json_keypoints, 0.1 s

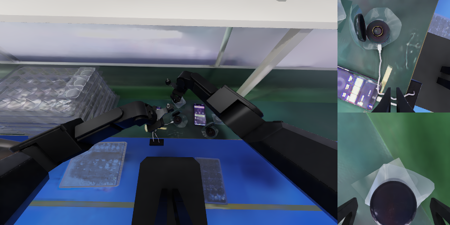R 633 -39 53, 5 8 -99, 86 -50 0, 86. L 406 57 132, 16 -43 -89, -94 -34 -1, 6. Base. Camera 218 26 569, 49 0 -87, 1 -100 1
{"right": {"points": [626.1, -49.2, 172.8, 586.7, -12.3, 53.2, 678.4, -65.8, 53.6]}, "left": {"points": [386.5, 108.5, 238.8, 393.6, 52.1, 132.2, 418.3, 61.0, 132.4]}, "base": [0.0, 0.0, 0.000]}

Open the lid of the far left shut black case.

{"right": {"points": [626.1, -49.2, 172.7, 586.1, -12.2, 53.0, 679.0, -66.4, 53.5]}, "left": {"points": [386.4, 108.4, 238.6, 393.4, 52.1, 132.1, 418.5, 61.1, 132.3]}, "base": [-0.1, 0.1, 0.000]}
